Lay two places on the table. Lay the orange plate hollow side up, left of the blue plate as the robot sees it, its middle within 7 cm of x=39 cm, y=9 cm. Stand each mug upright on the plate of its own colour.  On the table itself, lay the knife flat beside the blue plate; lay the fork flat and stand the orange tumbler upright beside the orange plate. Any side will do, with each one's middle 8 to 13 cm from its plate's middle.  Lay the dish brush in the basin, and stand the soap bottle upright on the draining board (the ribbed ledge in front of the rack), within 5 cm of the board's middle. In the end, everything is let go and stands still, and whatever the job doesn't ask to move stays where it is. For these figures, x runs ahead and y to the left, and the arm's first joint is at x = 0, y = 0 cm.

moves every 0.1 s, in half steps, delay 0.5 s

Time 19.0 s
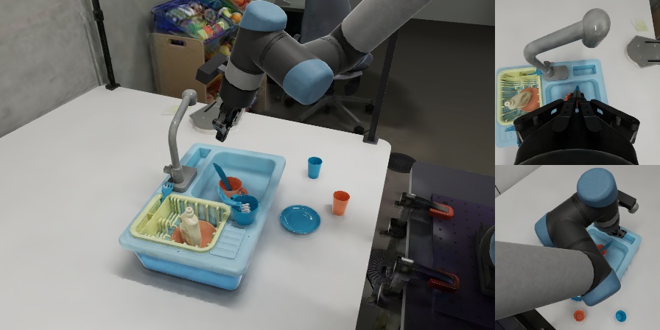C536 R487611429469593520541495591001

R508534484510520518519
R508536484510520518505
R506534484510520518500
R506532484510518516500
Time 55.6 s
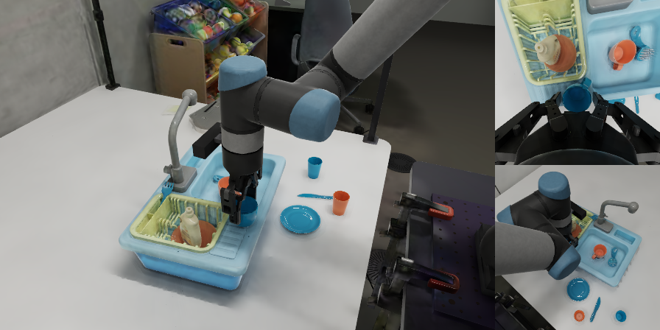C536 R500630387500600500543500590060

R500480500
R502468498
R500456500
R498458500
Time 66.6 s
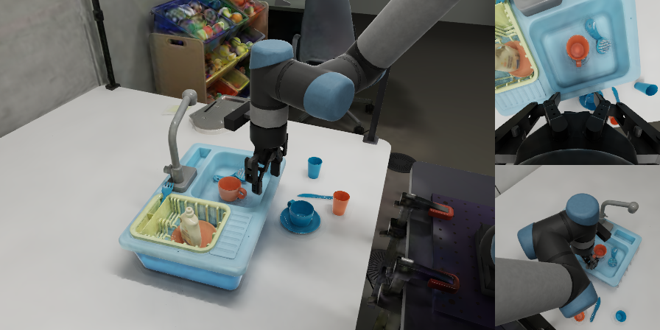C536 R510629408500600500557500582070

R410468412498518498500
R443482439500512498500
R469492461500506498500
R485500478
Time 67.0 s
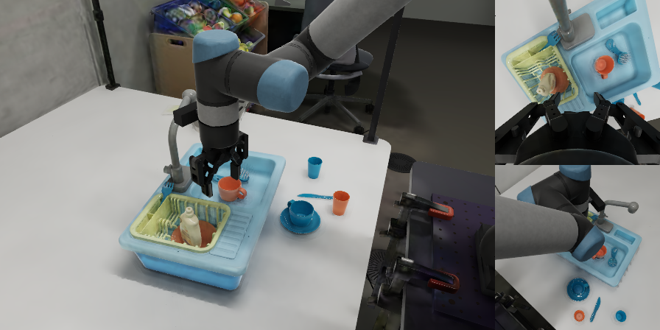C536 R486622396499600500569500572070

R492504486
R496506490
R498506492
R500506494
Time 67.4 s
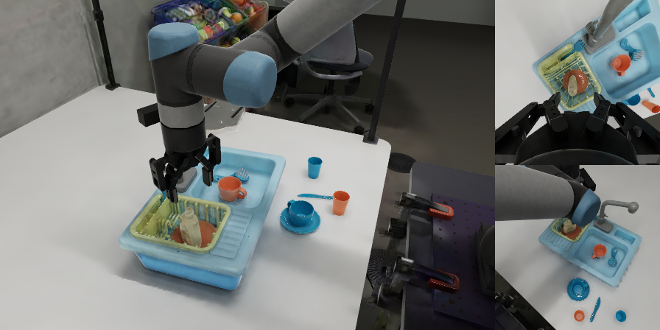C536 R474617386500600500575500566070

R500506496
R500504498
hold
hold
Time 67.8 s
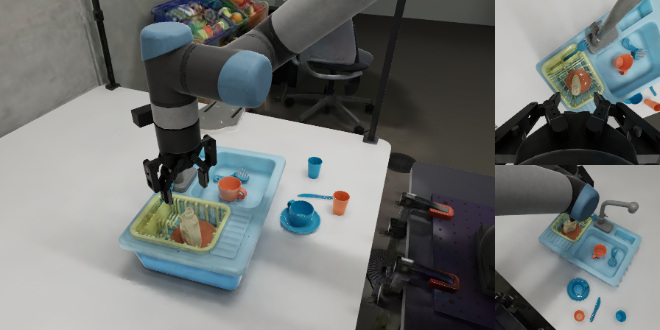C536 R473616384500600500576500565070

hold
hold
hold
R502510502500500502482
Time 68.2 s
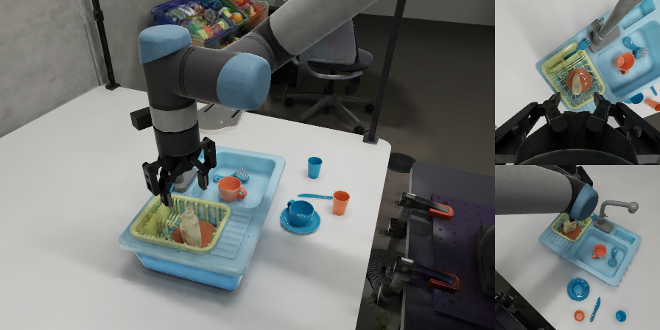C536 R473617383501600500576499565070

R502522502500500502482
R502526500500500502482
R504536500
R504542502500500500492
R504546502
R504550502
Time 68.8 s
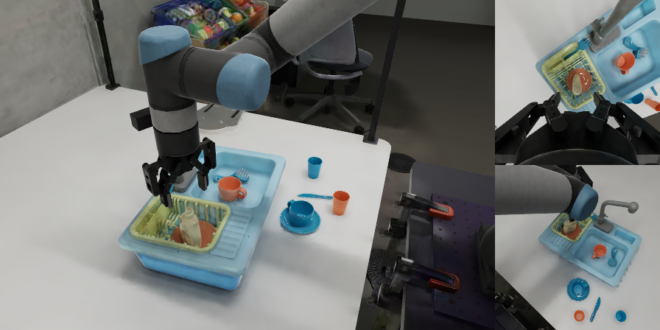C536 R473617383500600500576499565070

R504548502
R504550502
R504550502
R504552502
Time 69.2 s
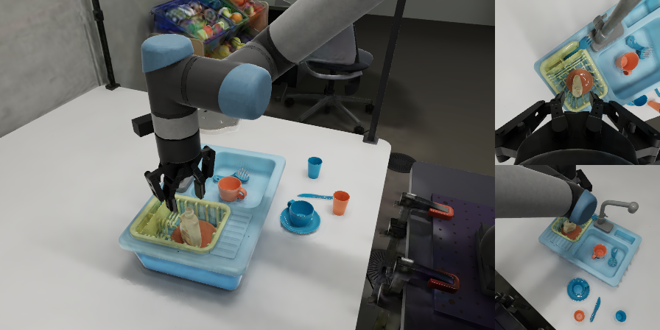C536 R473620383500600500576500565052

R504552502
R504550500
R504540500
R504532500
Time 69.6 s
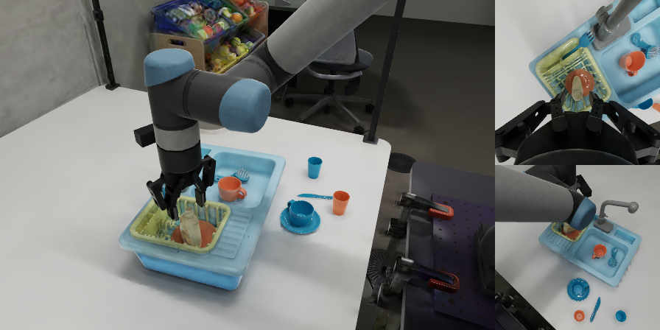C536 R472626383500600500576500565052

R504524500498500498460
R504518500498500498460
R504512500498500500460
R504508502
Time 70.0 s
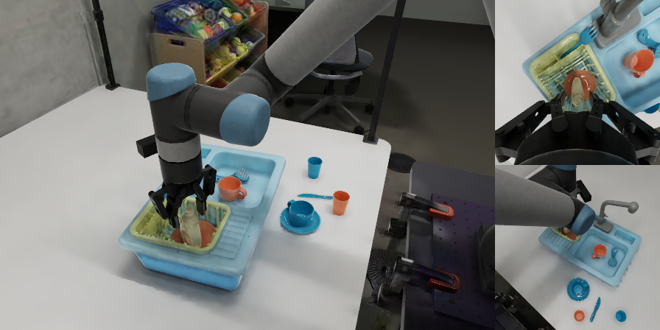C536 R472631383500600500576500565052

R502506502500502500460
R504504504500502500473
R504504504500502500475
R504504504500502500475
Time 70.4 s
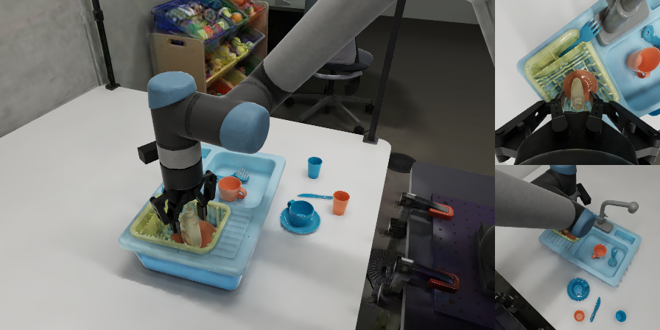C536 R473635383500600500576500565047

R504492502500500498475
R504480502
R504468502
R504456504
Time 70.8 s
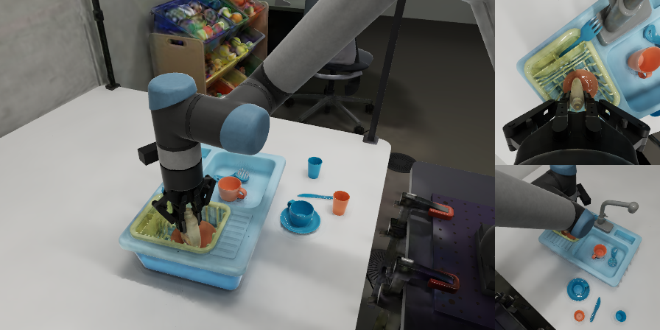C536 R472635383500600500576500565025

R502448504
R500450504
R498448504
R498446506
R498444506
R498442506
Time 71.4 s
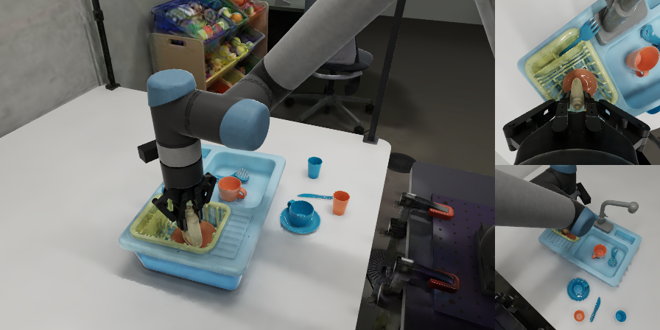C536 R473634383501600500576500565025

R498442506
R498446506
R498458504
R498470504
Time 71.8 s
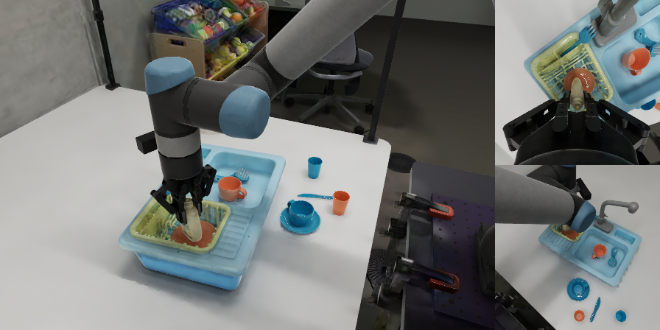C536 R473628382501600500576499565025

R498478504
R498484506
R498488506
R498490504
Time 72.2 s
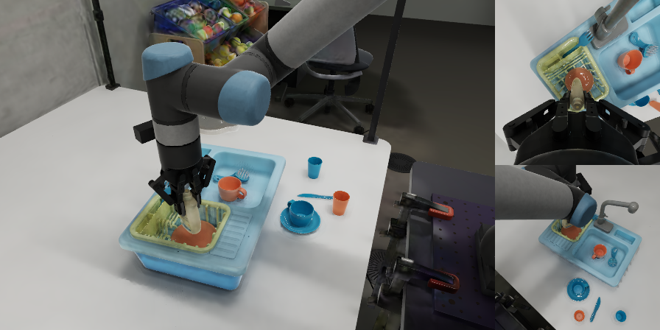C536 R473623382501600500576499565025

R498492504
R500496504
hold
hold
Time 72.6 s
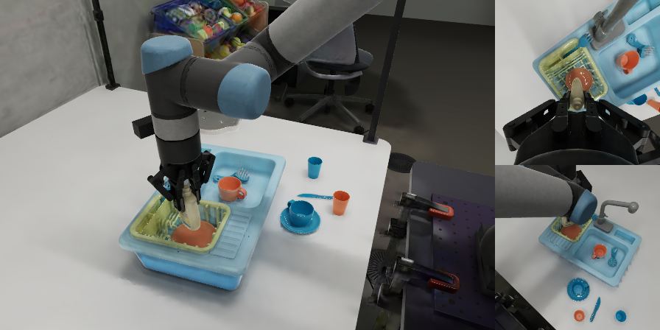C536 R473621383501600500576499565025

hold
hold
hold
hold
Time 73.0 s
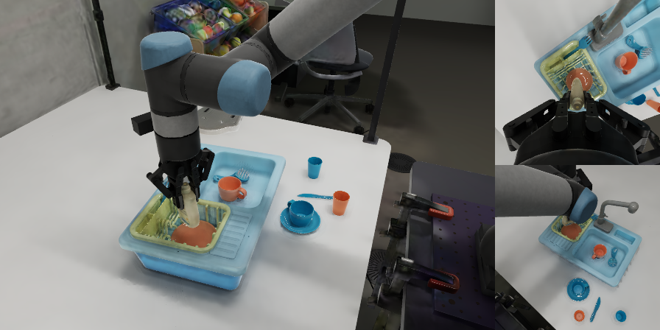C536 R473619383500600500576500565025

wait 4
R512502494500516500490
R524502493500530500490
R524502493500530500490
R530500491500540500490
R534498491500544502490
R528496493500538502490
R532496491500542502490
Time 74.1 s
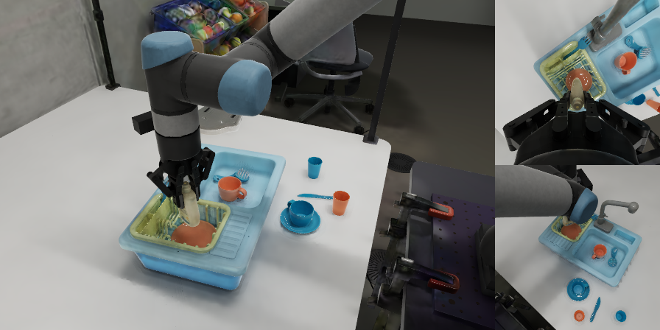C536 R473619383500600500577500564025

R536494491500546500490
R530494493500538500490
R532494491500542500490
R536496491500546500490
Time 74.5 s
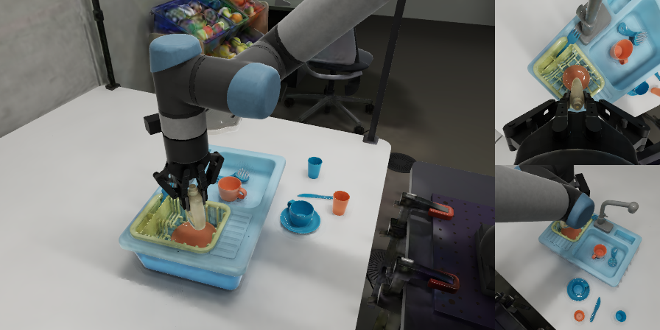C536 R477620382501600500586499551025

R528496491500538502490
R532496491500544502490
R534496491500546502490
R528496493500538500490
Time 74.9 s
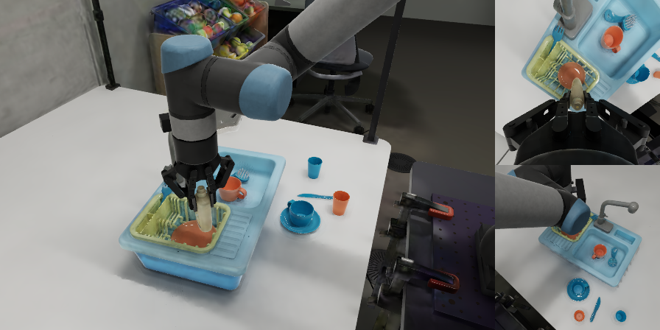C536 R480620381500600500593500538025

R532496491500542500490
R536496491500546500490
R530494491502538500490
R532494491502544500490
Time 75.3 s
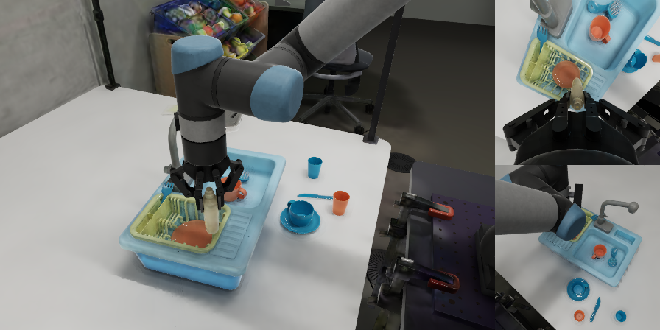C536 R485620380500600500598500519025

R536494491502546500490
R528496493500538500490
R528496493500536502490
R526496493500534502490
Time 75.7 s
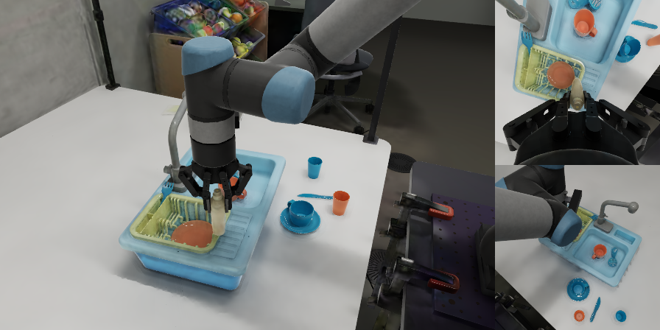C536 R489620379501600499600499502025

R518506494500526502490
R512516496500518500490
R506518498500510500490
R502518500
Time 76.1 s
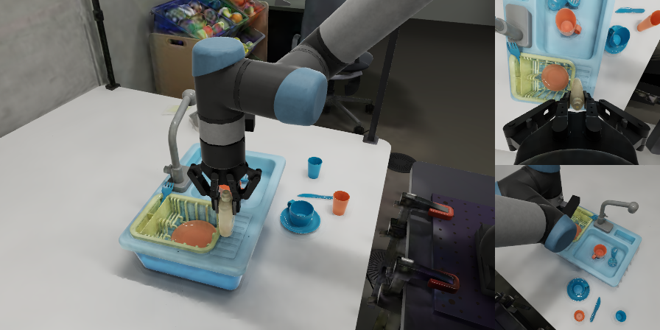C536 R493620378501600500599499484025

R502514500
R502512500
R502508500
R502506500
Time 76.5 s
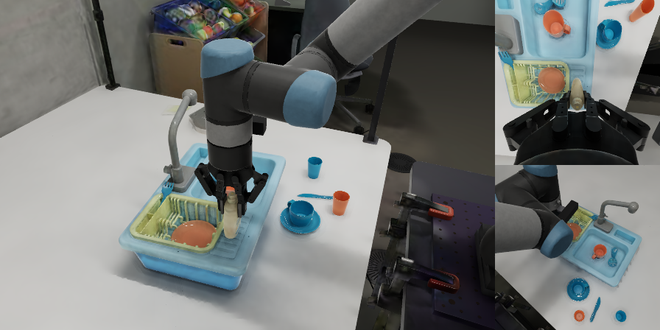C536 R495621377500600500596500473025

R500506498500500500523
R500504498500500500523
R500504498500500500523
R500502498500500500523
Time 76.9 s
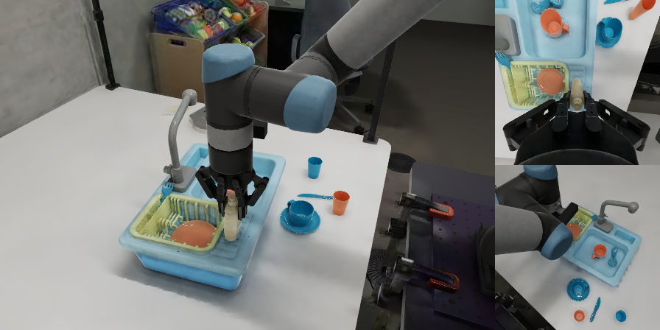C536 R495622377500600500596500472025

R500502498500500500520
R500500500500500500506
R500488500
R500476500
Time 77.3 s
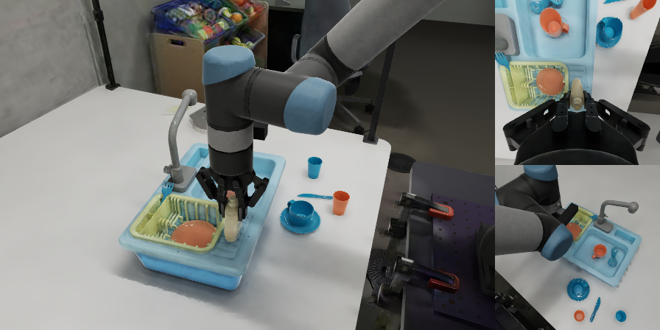C536 R496623377500600500596500472025

R500470500
R498458500500496500500
R498452500500490500500
R496448500500486502500
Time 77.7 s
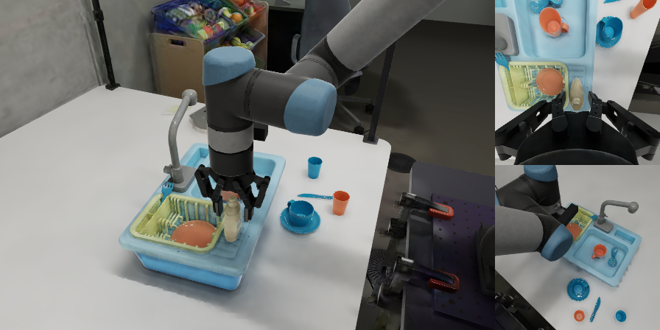C536 R496623377500600500596500472048

R496444502498482502500
R496444502498480502500
R496442502498480502500
R496444502498480502500
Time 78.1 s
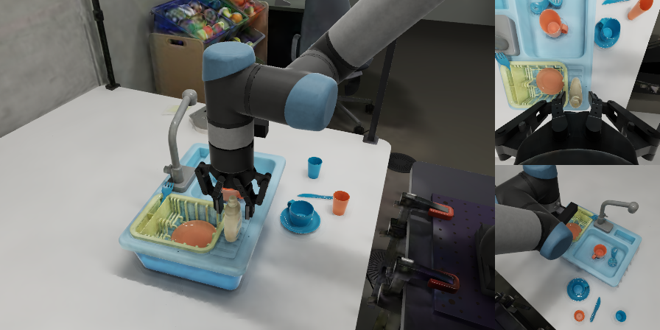C536 R496621377501600499596499472048

R496444502498482502500
R496442504498480502500
R498442504498480502500
R498442504498480502500
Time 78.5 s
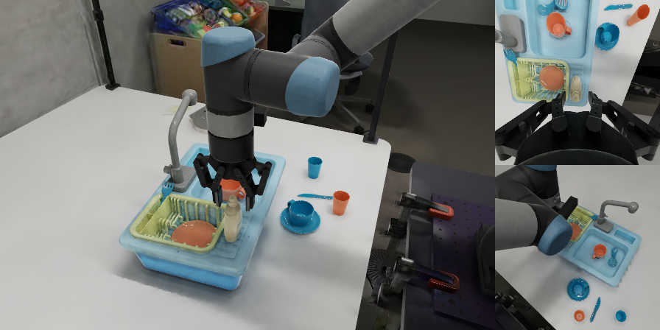C536 R496615377501600499598499478048

R498442504498480502500
R498440504498480502500
R498442504498480502500
R498454504500486502500
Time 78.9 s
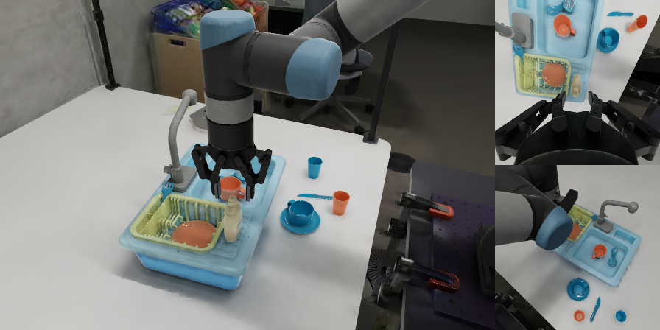C536 R496610377501600498599499485048

R498466504500490500500
R496478504
R496484504
R496488504
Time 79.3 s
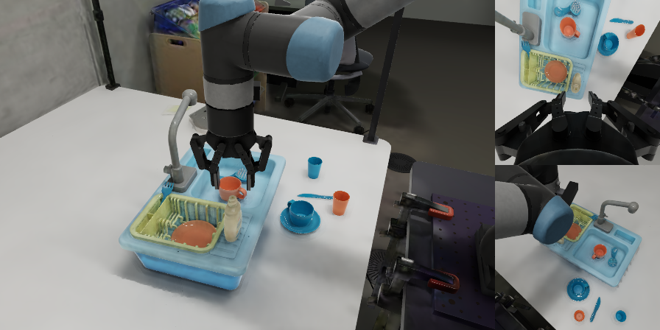C536 R496604377501600497600499495048

R498490502
R498492502
R498494502
hold
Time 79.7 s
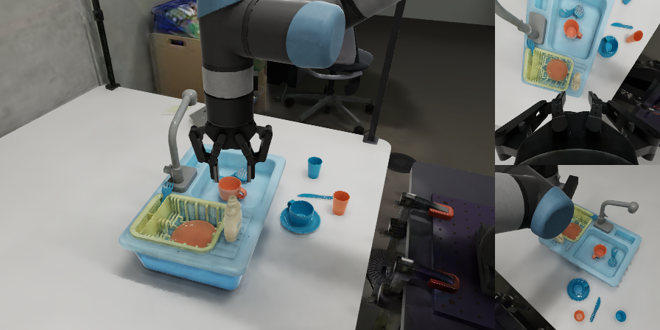C536 R496600377501600496600499500048

hold
hold
hold
hold
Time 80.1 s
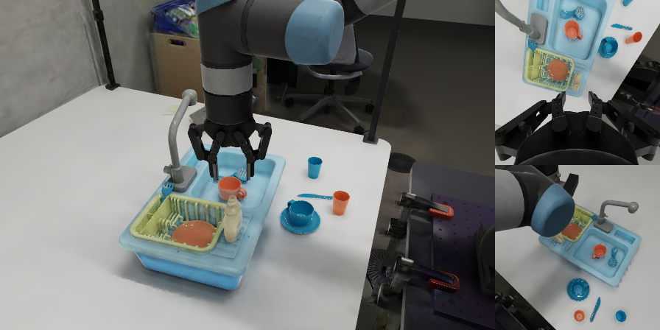C536 R496599377501600496600499500048

R486512504500498500500
R446540513498488500500
R393584524496474500500
R343634530494462500500
R315676528494452500500
R350652517494460500500
R362658507496462500500
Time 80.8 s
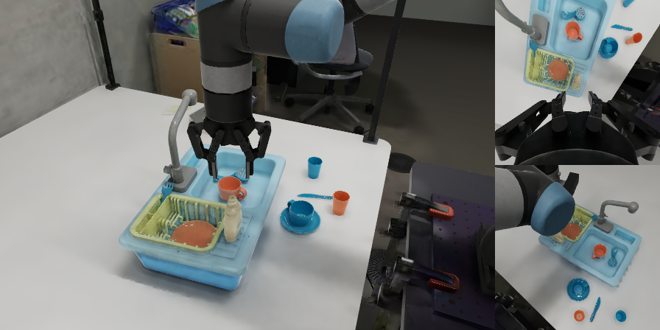C536 R495599377501600497600499500048

R394634498496470500500
R426600492498478500500
R454568489498484500500
R474540485498490500500
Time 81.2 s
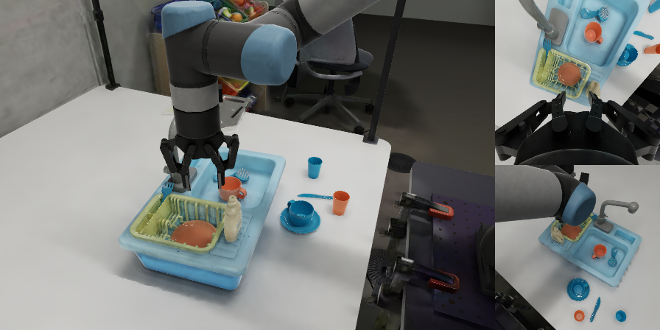C536 R479611382501600495599499513048

R486524486498494500500
R492514484
R496510484
R496508486
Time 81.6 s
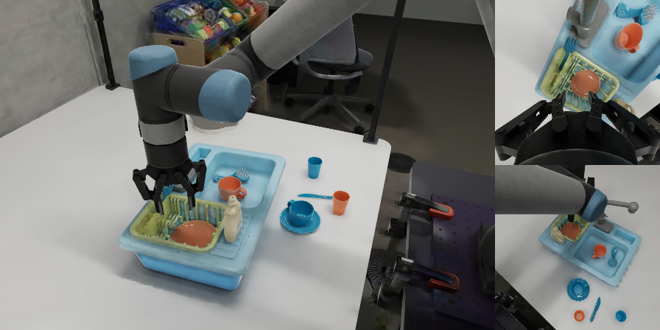C536 R466627384502600494597500525048

R498504488
R500502494
hold
hold
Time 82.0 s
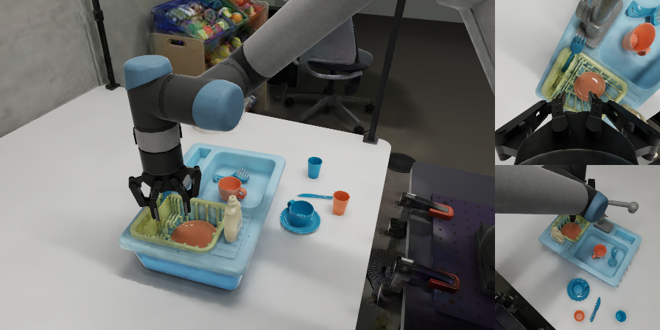C536 R464630384502600494596500528048

hold
hold
hold
hold
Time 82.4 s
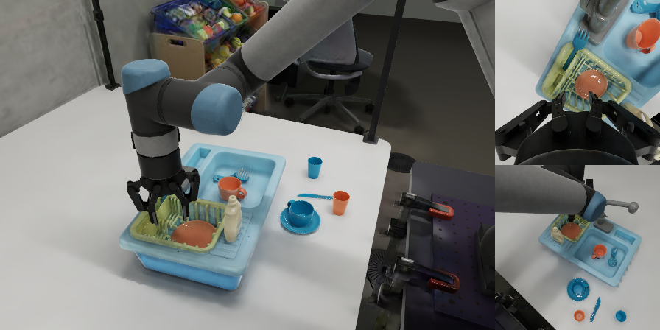C536 R463631382502600493596500529048

R502510500500500500468
R500522498500500500468
R500534496500500500468
R500542492
R500548490500500500478
R500544490500500500492
R500546490
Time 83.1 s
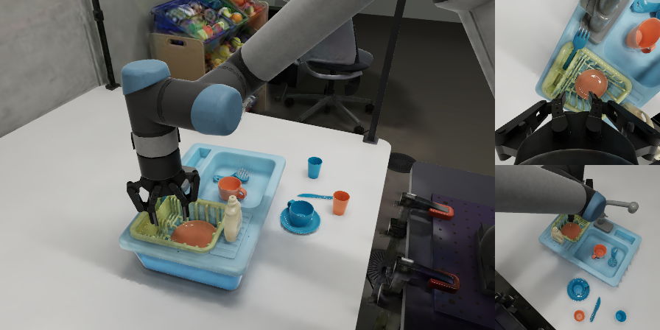C536 R463631382502600493596500529048

R500546492
R502550492
R502542492
R502538494
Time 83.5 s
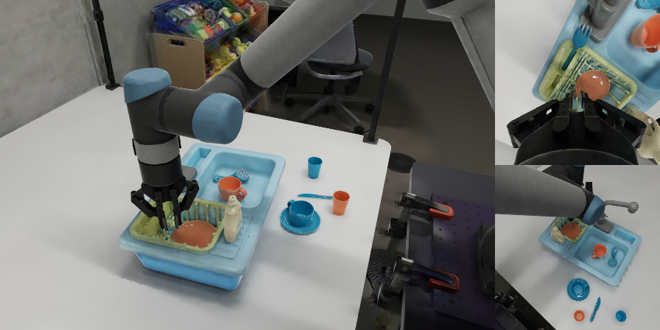C536 R463635382502600493596500529017

R500534496
R502528498
R502524500
R504518500502498492500
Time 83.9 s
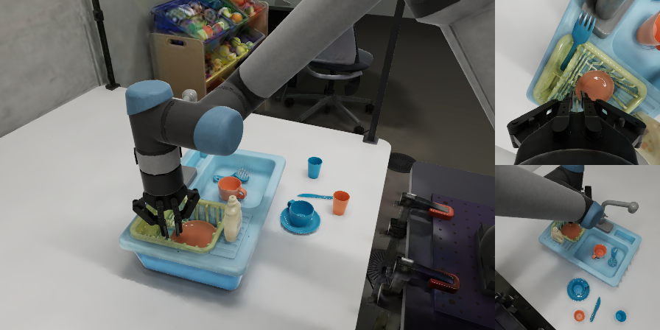C536 R463640381501600493596500529016

R504514500504498486500
R506512500504498482500
R504510500507498478500
R504508500504498484500
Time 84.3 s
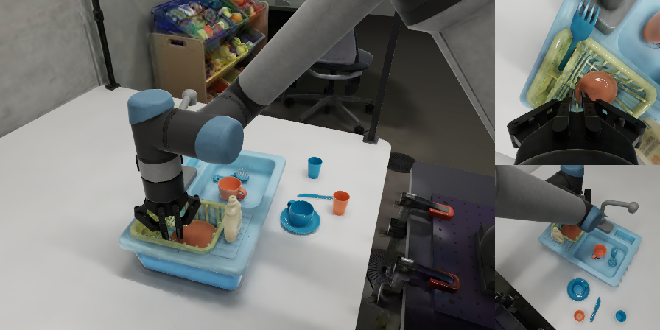C536 R463644381501600493596500529016

R502506498504500488500
R500504498502500492500
R500504498
R500504498
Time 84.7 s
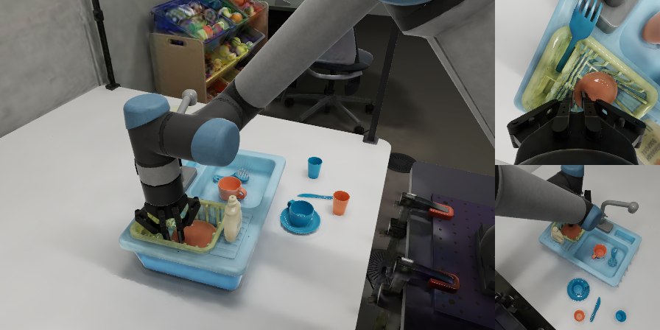C536 R464645382506600495596496529016

R500504498
R498502496
R498502498
R500502498500500500484
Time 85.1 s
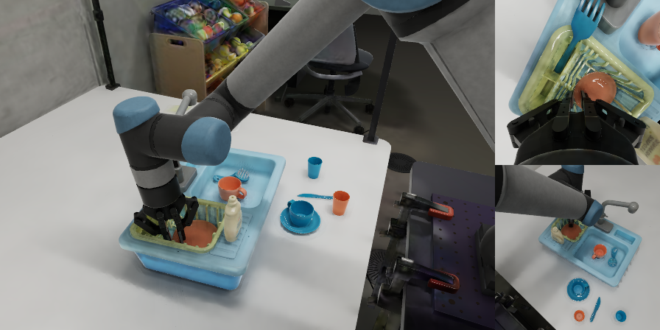C536 R464646382511599496595490529016

R500502498500500500484
R500502498500500500484
hold
R498490500500500500488
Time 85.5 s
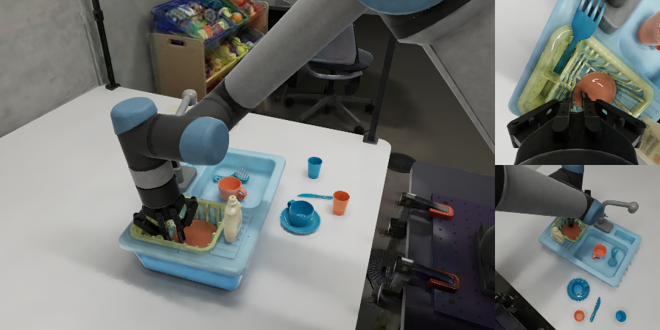C536 R464646382512599497595489529016

R494480500500500500488
R496468500498500500488
R496458500
R496448500
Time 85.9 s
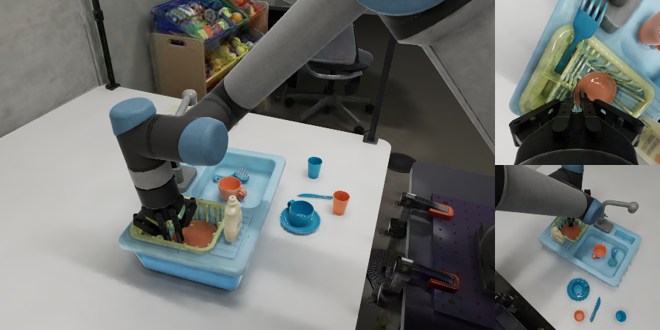C536 R464646382512599497595489529012

R496444500500500502490
R496440502500500502491
R496440502500500504492
R496438502502500504493
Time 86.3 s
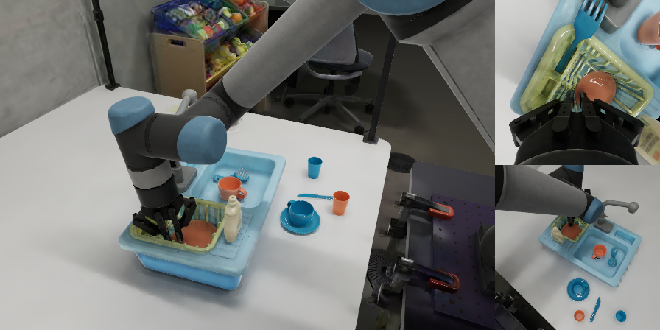C536 R464645381513599496595488529011

R496438502502500504494
R496438504
R496438502
R496438504
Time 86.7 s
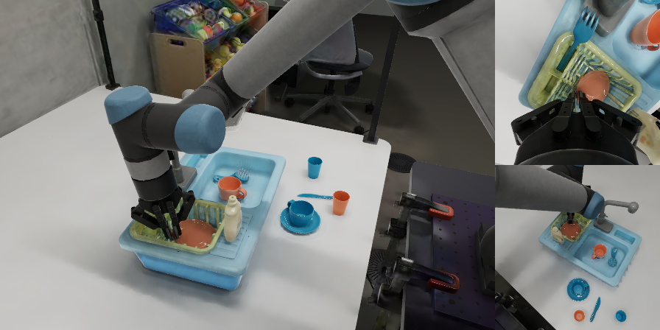C536 R464640381514599496595488529007

R496438502
R496438502
R496438502
R496438502
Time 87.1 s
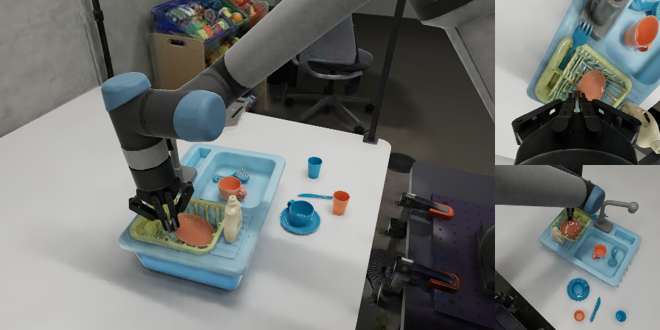C536 R464634381513599496595489529006

R498438504
R498438504
R498438504
R498450504
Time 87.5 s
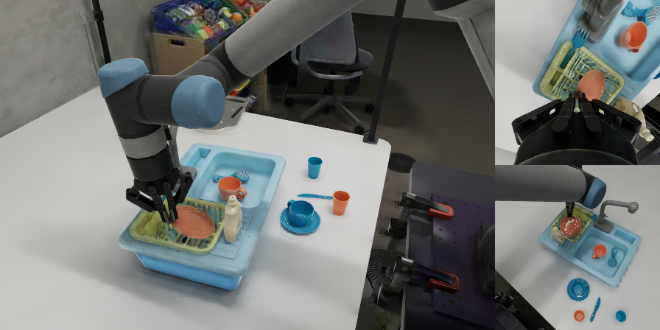C536 R464628381513599496595489529006

R498462504
R496472504
R496480504
R498484504
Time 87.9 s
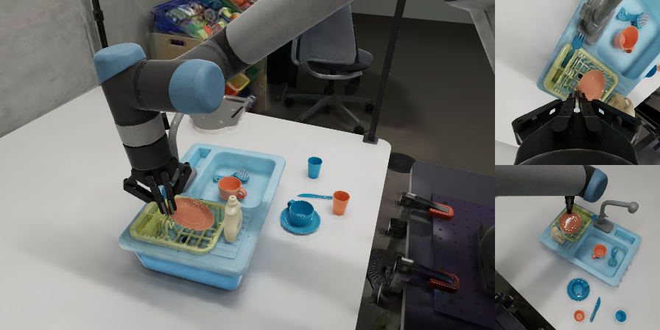C536 R464622381513599496595489529006

R498490502
R500496502
hold
R500504502
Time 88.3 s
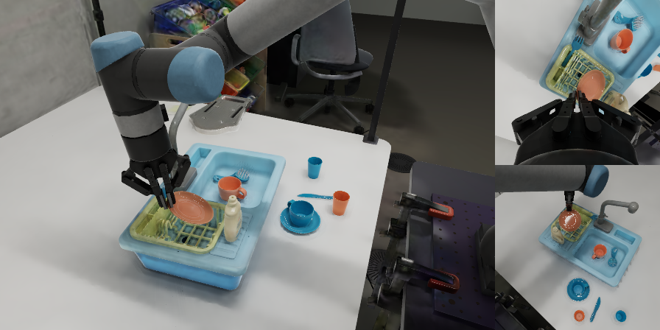C536 R464618381513599496595489529006

R500506502
R502506502
R502506500
R502506500
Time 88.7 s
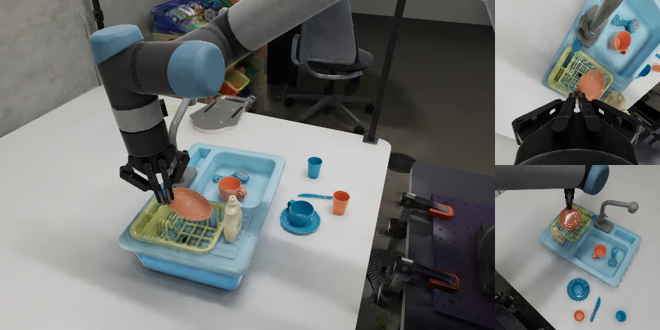C536 R463616381512599497595490529006

R502506500
R502506500
R502504500
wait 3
R507480448500498498495
R528438335502492494495
R560398225504486492495
R556402247504486494495
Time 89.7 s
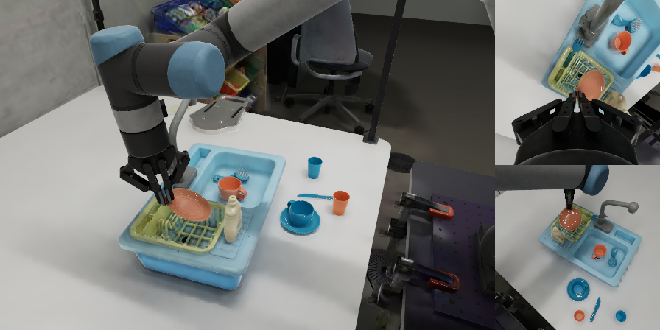C536 R463617381512599497595490529006

R548422305504488496495
R552432333504490498495
R537454389502492500495
R526466421
R515478450
R509484470
